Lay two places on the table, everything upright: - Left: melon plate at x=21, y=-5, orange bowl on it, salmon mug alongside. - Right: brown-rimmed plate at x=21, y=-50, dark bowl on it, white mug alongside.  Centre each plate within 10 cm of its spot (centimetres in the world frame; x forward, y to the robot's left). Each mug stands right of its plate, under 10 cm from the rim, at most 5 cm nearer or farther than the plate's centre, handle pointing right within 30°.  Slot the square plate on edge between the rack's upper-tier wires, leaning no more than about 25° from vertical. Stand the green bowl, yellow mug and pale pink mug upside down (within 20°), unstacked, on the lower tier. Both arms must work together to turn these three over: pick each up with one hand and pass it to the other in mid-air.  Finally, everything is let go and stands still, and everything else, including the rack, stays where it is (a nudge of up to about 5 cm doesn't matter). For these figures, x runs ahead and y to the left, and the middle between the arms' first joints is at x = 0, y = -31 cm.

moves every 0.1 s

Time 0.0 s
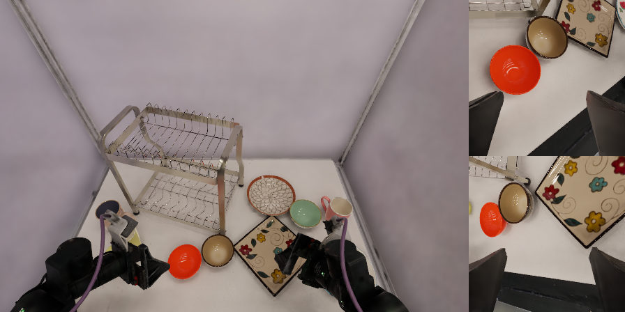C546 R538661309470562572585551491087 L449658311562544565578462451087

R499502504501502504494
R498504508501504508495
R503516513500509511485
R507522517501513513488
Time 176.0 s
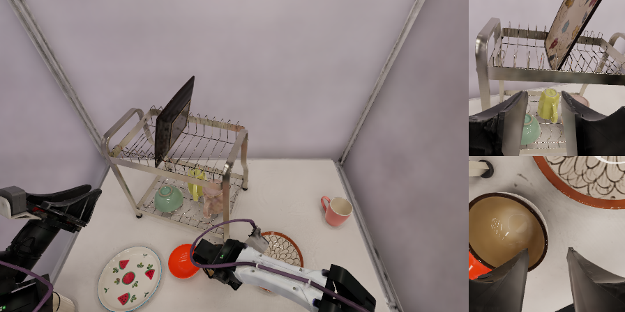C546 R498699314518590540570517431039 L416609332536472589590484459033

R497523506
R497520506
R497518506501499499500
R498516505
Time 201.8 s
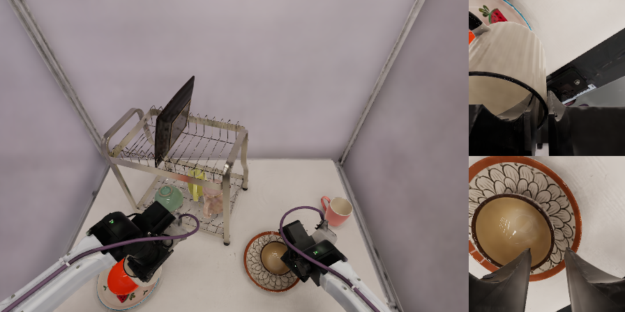C546 R547692317520589541570516431033 L445676304507599510574501433007

L586510512506526493494
L586510512505526492494
L585510511505526492494
L584508516508524489494
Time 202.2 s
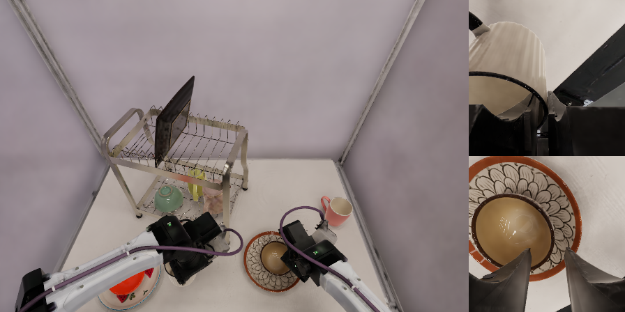C546 R547692317520589541570516431033 L469684304509599504553498415007

L583505520511521486494
L558510517509514488494
L534516513507509492494
L515517509505504495494
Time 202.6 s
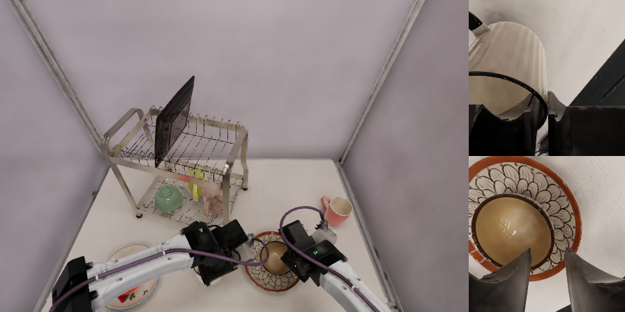C546 R547692317520589541570516431033 L484691306516599505539498408007

L504518506504502498494
L503516505504501498494
L506513507504501497494
L508510508505501495494
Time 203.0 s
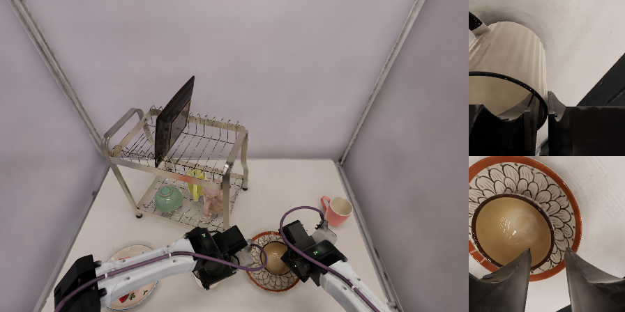C546 R547692317520589541570516431033 L482698305513599503539498408007

L509510509505501495494
L504511506504501497494
L499511503503501500494
L500506504503501499494
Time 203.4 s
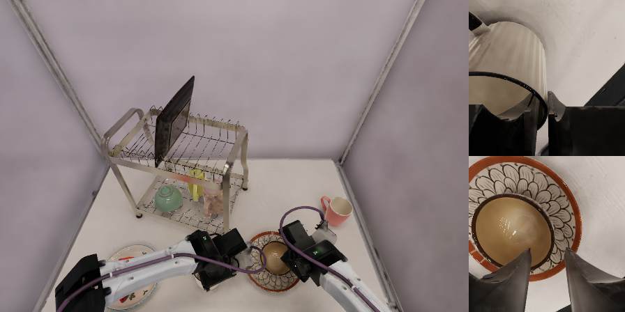C546 R547692317520589541570516431033 L482701305514599503539498408007

L500505504503501499494
L500505504503501499494
L500505504503501499494
L500505504503501499494
L500505504503501500494
L500505504503501500494
L500505504
L500505504
L500505504
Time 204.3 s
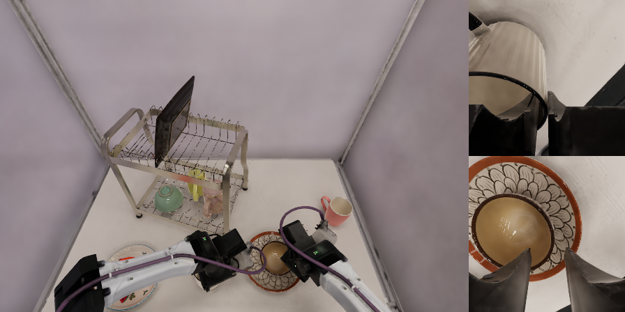C546 R547692317520589541570516431033 L482701305514599504539498408007

L500505504
L500505504
L500505504
L501503502501501500527
L501502501500500500527
L491502496498500504524
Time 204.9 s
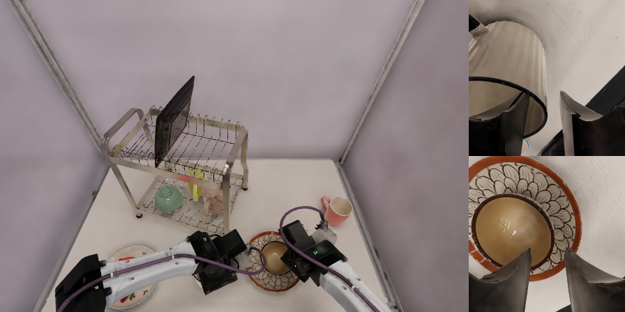C546 R547692317520589541570516431033 L482702305513599503539498408031

L482499490496500508500
L480486489496500509500
L480475489496500509500
L492462498499500504500
